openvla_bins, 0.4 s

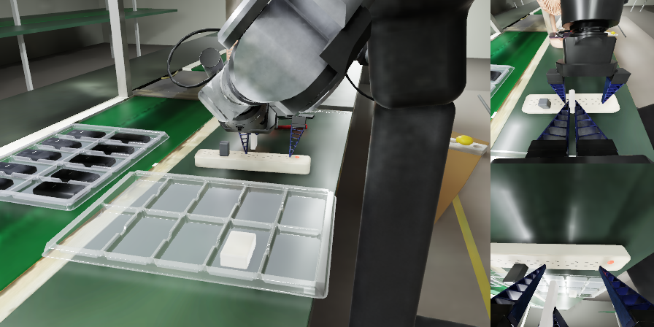R 55 -28 1042, -7 100 2, 98 8 -17, 103. L 19 -74 997, 14 15 98, 99 6 -15, 11. Camera 419, 0 -92 -39

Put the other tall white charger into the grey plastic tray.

128 128 128 128 128 128 255 115 142 90 99 116 141 0
